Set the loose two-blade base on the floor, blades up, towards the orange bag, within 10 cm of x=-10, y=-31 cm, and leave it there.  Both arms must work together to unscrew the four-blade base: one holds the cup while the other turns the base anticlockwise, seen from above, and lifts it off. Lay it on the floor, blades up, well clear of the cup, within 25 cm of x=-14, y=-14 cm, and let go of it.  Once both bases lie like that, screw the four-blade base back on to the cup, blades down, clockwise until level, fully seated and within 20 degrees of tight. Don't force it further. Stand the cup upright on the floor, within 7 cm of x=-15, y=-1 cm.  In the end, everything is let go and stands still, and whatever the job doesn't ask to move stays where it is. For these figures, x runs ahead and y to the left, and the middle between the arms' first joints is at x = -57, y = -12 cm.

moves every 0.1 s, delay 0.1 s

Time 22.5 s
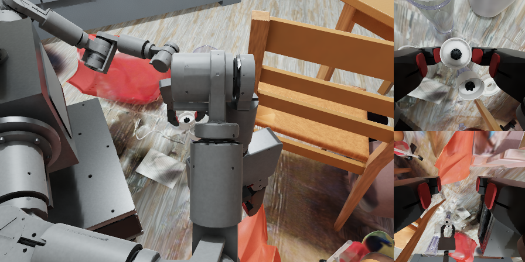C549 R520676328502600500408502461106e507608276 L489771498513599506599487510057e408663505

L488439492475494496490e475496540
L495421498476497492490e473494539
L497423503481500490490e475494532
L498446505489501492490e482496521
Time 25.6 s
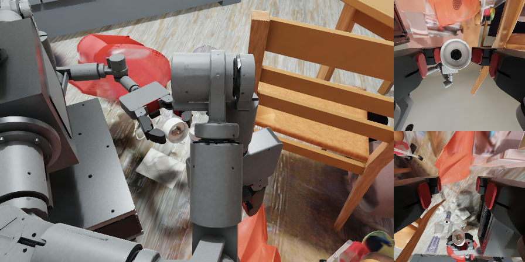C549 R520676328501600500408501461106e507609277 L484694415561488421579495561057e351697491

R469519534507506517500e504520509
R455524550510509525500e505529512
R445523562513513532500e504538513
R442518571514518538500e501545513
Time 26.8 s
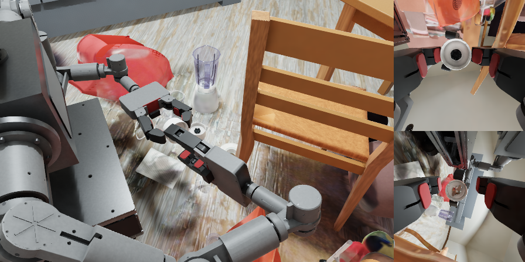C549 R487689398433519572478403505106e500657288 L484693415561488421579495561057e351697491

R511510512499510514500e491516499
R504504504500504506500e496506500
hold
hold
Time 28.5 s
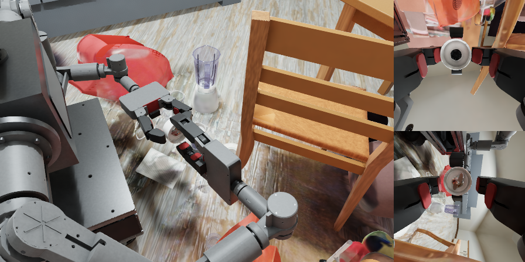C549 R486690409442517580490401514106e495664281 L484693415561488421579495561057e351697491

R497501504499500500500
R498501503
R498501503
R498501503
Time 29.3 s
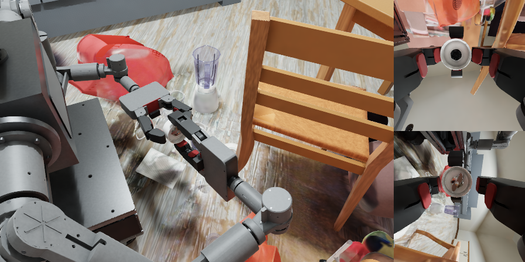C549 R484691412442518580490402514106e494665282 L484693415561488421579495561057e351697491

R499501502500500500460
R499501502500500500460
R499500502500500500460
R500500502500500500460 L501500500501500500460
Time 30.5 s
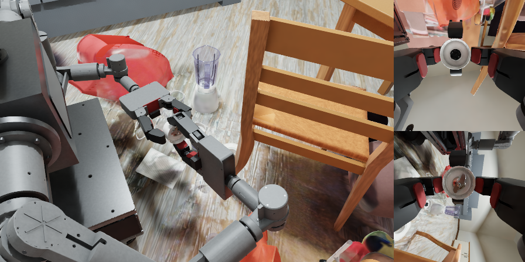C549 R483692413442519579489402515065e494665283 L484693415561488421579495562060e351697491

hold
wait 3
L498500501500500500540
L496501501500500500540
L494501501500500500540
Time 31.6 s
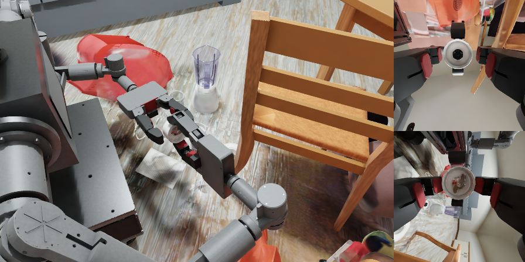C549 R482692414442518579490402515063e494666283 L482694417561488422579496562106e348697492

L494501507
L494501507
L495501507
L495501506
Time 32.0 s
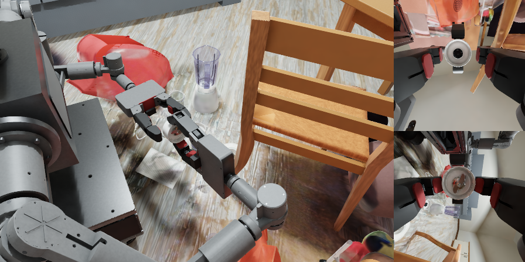C549 R482692414442518579490402515063e494666283 L479694419561488422579495562106e346697493

L496501505
L497501504
L497500504
L497500504
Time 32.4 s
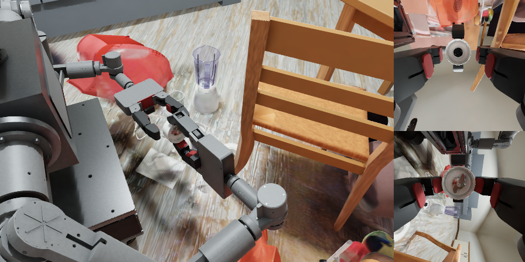C549 R482692414442518579490402515063e494666283 L478694421561488422579495562106e345696494

L497501504
L497501503
L497500503
L498500503
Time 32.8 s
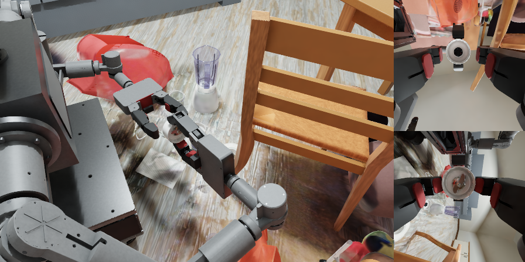C549 R482692414442518579490402515063e494666283 L477695423561488422579495562106e344696494

L499500503
L498500502
L498500502
L499501502
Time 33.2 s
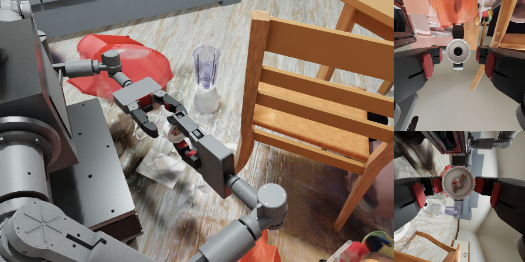C549 R482692414442518579490402515063e494666283 L476695424561488422579495562106e344696495

L499501502
L498500502
L498500502
hold
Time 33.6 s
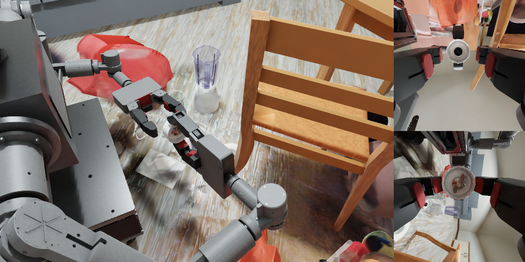C549 R482692414442518579490402515063e494666283 L475695424561488422579495562106e343696495

L499500501
L498500502
L498501502
L499500501
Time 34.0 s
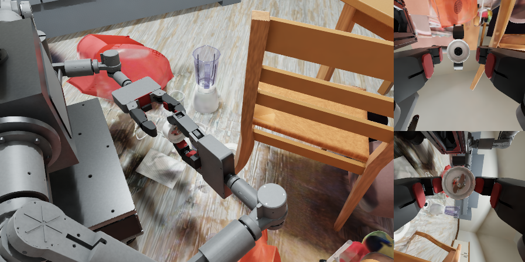C549 R482692414442518579490402515063e494666283 L475695425561488422579495562106e343696495

hold
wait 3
R498506501499500499490e500500500
R491525504496498497490e500500505
R482549506492495493490e501500514
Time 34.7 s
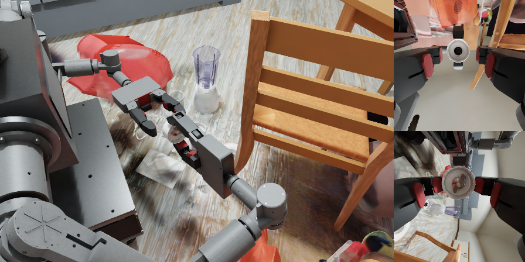C549 R482694415442520579488402516063e494666284 L475695425561488422579495562106e343696495

R474572504488492488490e501500521
R472589498486489484490e501498526
R474602488485485479490e501496531
R480609475484481475490e500494535
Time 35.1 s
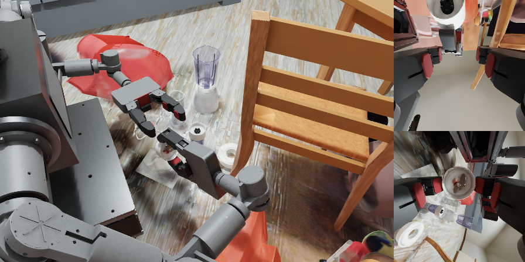C549 R472726415439544565467410530063e494665293 L474695425560488421579495561106e343696495

R495607464484478471490e499493536
R516599457485475468490e498490536
R537586454486474466490e498488535
R556569455487473466490e497487532
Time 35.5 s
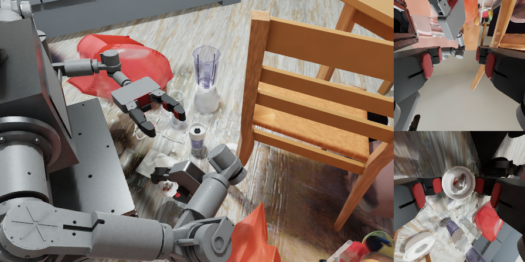C549 R472770398450581531424442529063e494662307 L474695425560488421579495561106e343696495

R570547463489473467490e497487531
R575528473491475470490e496488526
R570513484493478475490e496489522
R556503492494483481490e497491518
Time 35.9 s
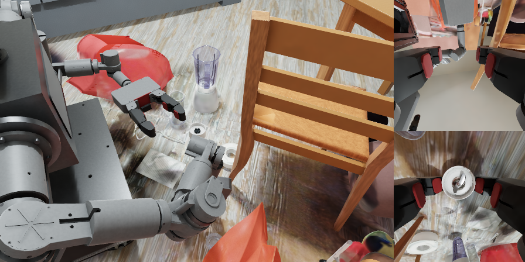C549 R503789383488599504401489497063e492657318 L474695425560488421579495561106e343696495

R534499497497490489490e498494511
R513499500499497496490e499498504
R503500500
hold
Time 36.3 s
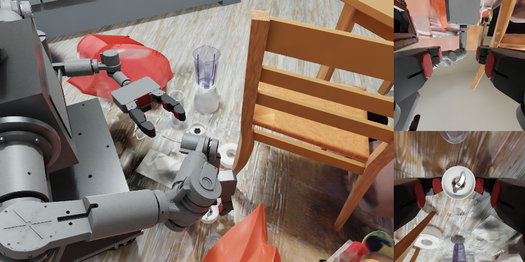C549 R513788383498600501401499489063e492655322 L474695425560488421579495561106e343696495

hold
hold
R500500500500500500540
R500501500500500500540
R500495500500500500540
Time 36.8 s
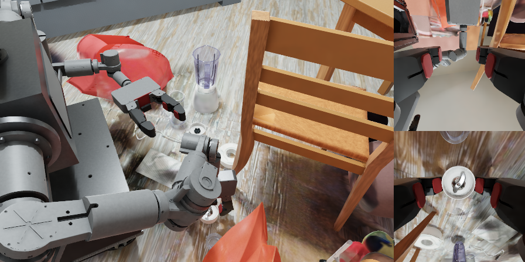C549 R513788383498600501401499489081e492655322 L474695425560488421579495561106e343696495

R500488500500500500512
R500480500500500500523
R501473500500500500506
R494465499
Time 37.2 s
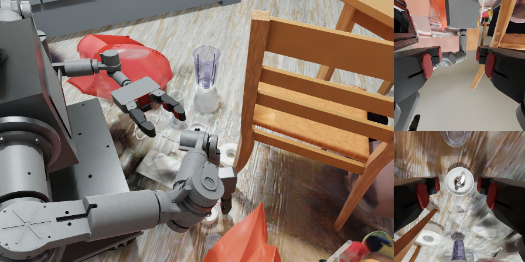C549 R513782383499600500401499489106e494652320 L474695425560488421579495561106e343696495

R488460498
R477462496
R468466495
R473475496500500500505
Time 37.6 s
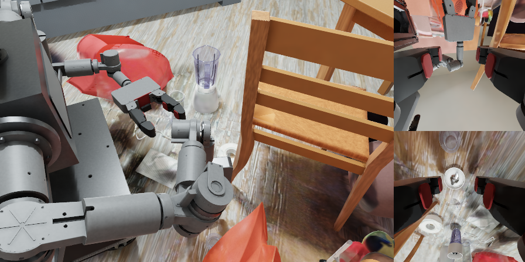C549 R503765383499600501401499489106e499646315 L474695425560488421579495561106e343696495

R482483497500500500505
R492492498
R498498499
hold
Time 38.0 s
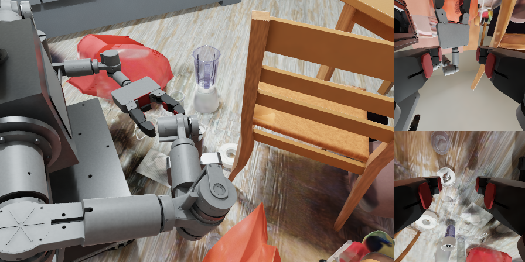C549 R498761382498600501401498489106e500644313 L474695425560488421579495561106e342696495

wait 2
L504510504501498503500e497500499
L513534515504493508500e490500496
L522563531507487514500e483501491
L525583550510481519500e477500487
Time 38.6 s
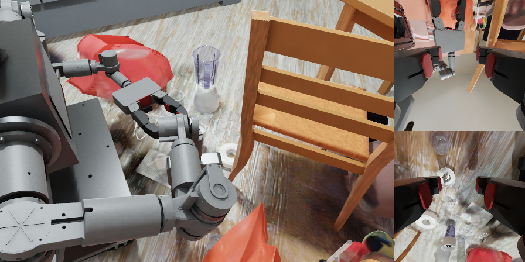C549 R498761382498600501401498489106e500644313 L479708432569499427573500569106e339696493

L521587568511477519500e473499485
L514578579511476516500e473498485
L506562580510477513500e475497487
L500541569509481508500e479497489
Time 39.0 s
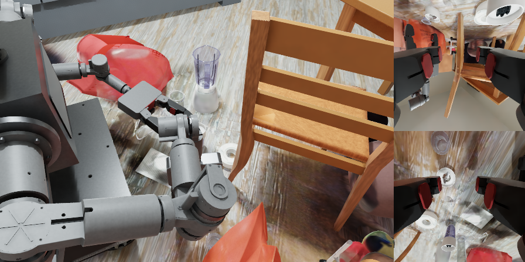C549 R498761382498600501401498489106e500644313 L486738458584525452549503587106e330695489

L498523545506488504500e487498493
L498509517502495502500e495499497
L499502503
hold
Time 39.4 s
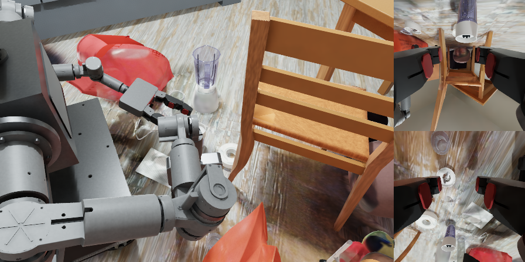C549 R498761382498600501401498489106e500644313 L486746475589533468534500594106e325694486

hold
hold
L503516506502498502500e506503495
L509551516505494506500e518507481
L510574516507493509500e527510471
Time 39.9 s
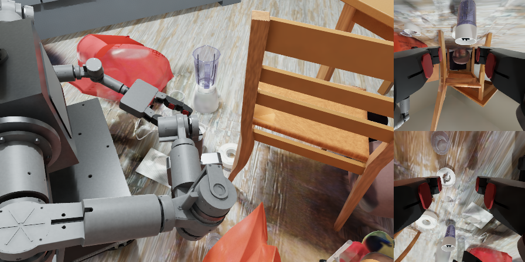C549 R498761382498600501401498489106e500644313 L486752476589536470532499595106e327695484

L507559507506495507500e524507475
L504525501503498503500e511503489
L502504500
hold
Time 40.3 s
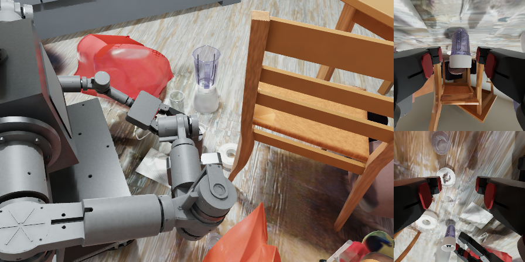C549 R498761382498600501401498489106e500644313 L488771478587545477527496596106e334698476

hold
hold
L504504500
L507507501
L509508500
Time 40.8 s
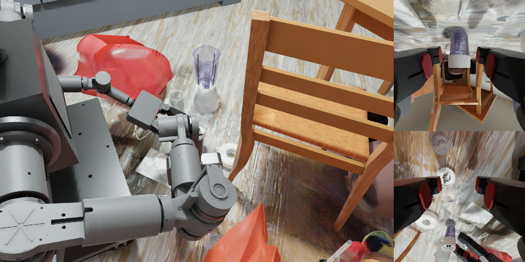C549 R498761382498600501401498489106e500644313 L489772479587545478527495596106e335698477

L510509500
L511509499
L511509498
L510509498
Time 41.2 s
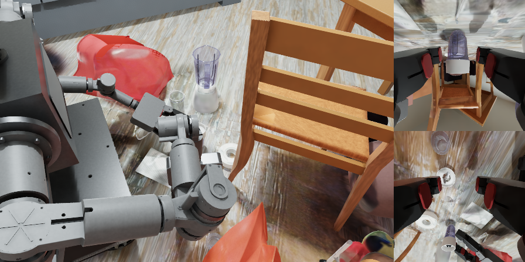C549 R498761382498600501401498489106e500644313 L493776479587545478527495596106e339698479

L510508498
L507505499
L506504498
L506506498
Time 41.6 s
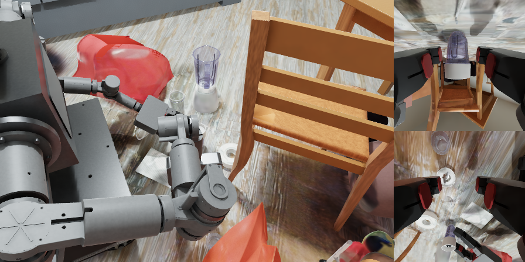C549 R498761382498600501401498489106e500644313 L496779478587545478527495596106e343699479

L504503499500500500460
L501500500500500500460
L500500500500500500460
L500500501500500500460
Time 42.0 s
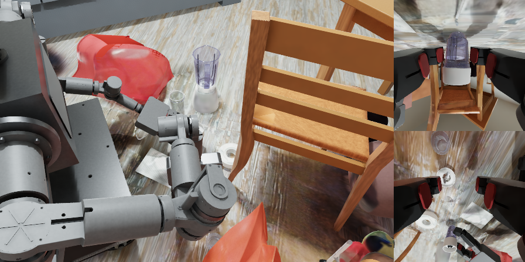C549 R498761382498600501401498489106e500644313 L497781477587545478527495596059e345699480

L500500500500500500460
L500500500500500500460
L500500500500500500460
L500500500500500500460
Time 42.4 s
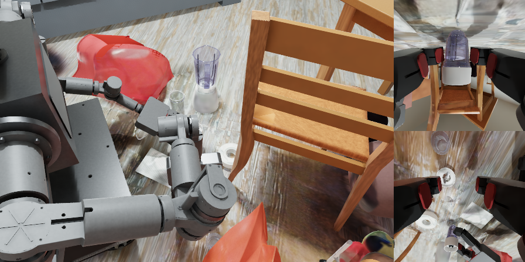C549 R498761382498600501401498489106e500644313 L497781477586545478527495596053e345699480

L500500500500500500460
hold
L500496500
L501492500
L500487500
L499482500
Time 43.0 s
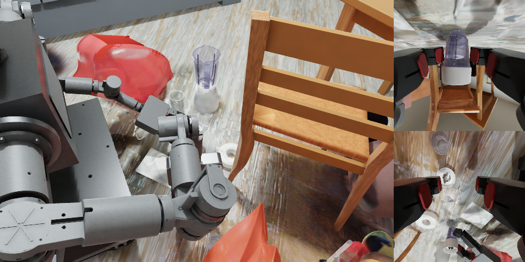C549 R498761382498600501401498489106e500644313 L498778478587545478527495596053e344699479

L499483499
L499486499
L500492500
L500498500
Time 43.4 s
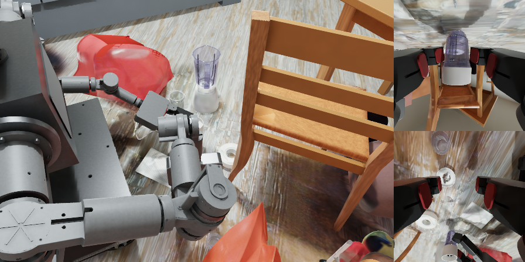C549 R498761382498600501401498489106e500644313 L498771478587545478527495596052e342699477

hold
hold
hold
L504500489499503500490e506500503
L514498460499511501490e522501509
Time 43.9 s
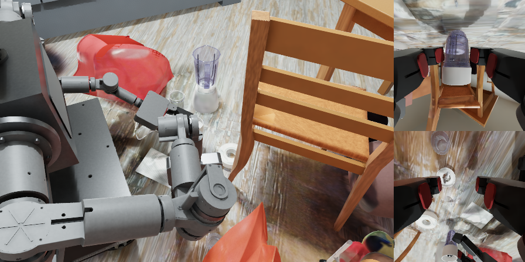C549 R498761382498600501401498489106e500644313 L498771477586545477528495596052e344699477

L522494428500522502490e543499515
L520491406502531503490e562494520
L507490403505537504490e572486524
L490491416508539506490e575477525
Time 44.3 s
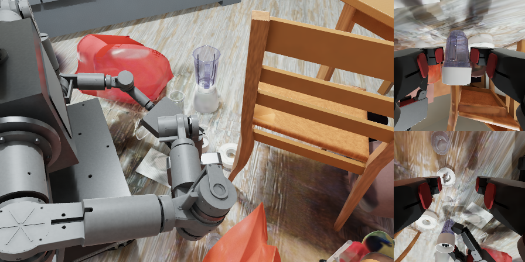C549 R498761382498600501401498489106e500644313 L504770446571549450559497581052e361697483

L477492443511536507490e571470522
L470495470512531507490e560467518
L472497491511524506490e546470514
L481497500508515504490e528480508
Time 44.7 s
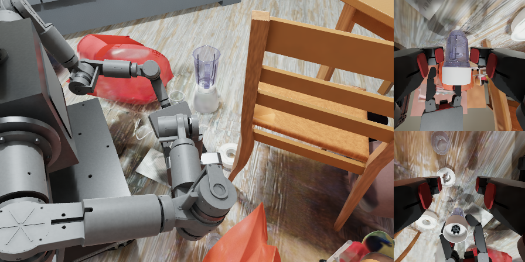C549 R498761382498600501401498489106e500644313 L494768424535563431591496542052e387687491

L493498502503506502490e511492503
hold
hold
hold
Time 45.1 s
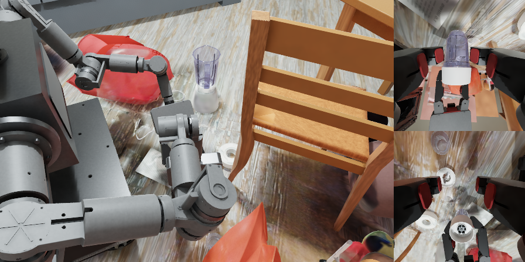C549 R498761382498600501401498489106e500644313 L490768425527568431594497533052e394682493

hold
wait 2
R494483538507500502500e499496508
R482446605522500506500e497487520
R479432620526500507500e497485521
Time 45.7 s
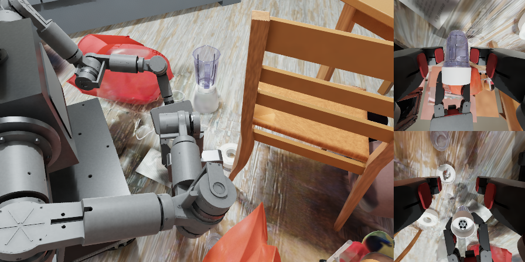C549 R496752400495599514401496489106e500643315 L490768425526568431594497533052e394682493

R488461562514500504500e498492512
R496491512
R500501498
hold
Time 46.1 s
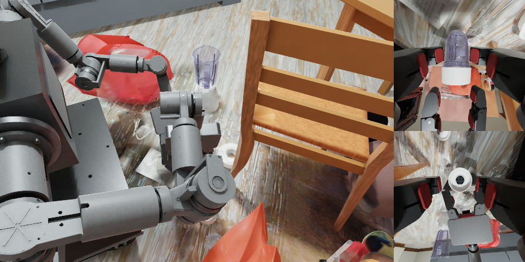C549 R492741417491596527401494489106e500640319 L490768425526568431594497533052e394682493

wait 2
L502494499
L504488498
L505484497
L504482497
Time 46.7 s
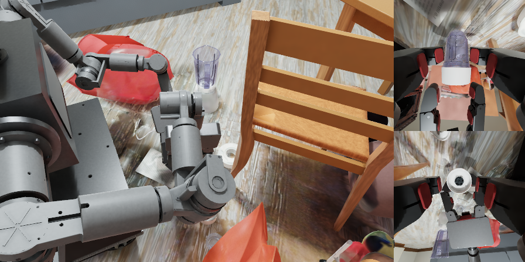C549 R492741416491596527401494489106e500640319 L492765424527567431594497534052e395681493

L503485497e498500506
L501489497e497500507
L500495499
hold
